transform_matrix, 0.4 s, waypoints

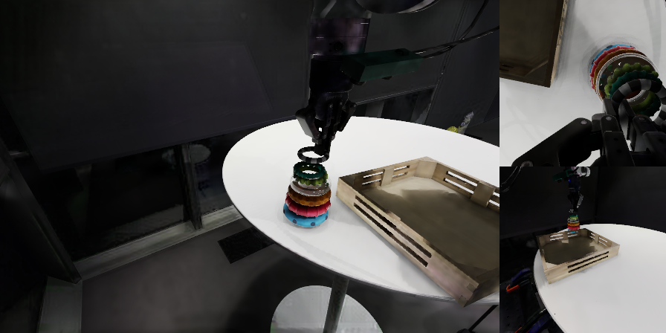R 585 220 157, 1 0 -100, 0 100 0, 11. Camera 278 557 360, 77 -42 -48, -50 -86 -4
matrix: -1.000 0.001 0.011 0.585 0.001 1.000 0.003 0.220 -0.011 0.003 -1.000 0.157; gripper: 0.011

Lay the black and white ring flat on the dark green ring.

matrix: -1.000 -0.004 0.004 0.586 -0.004 1.000 0.002 0.226 -0.004 0.002 -1.000 0.142; gripper: 0.000
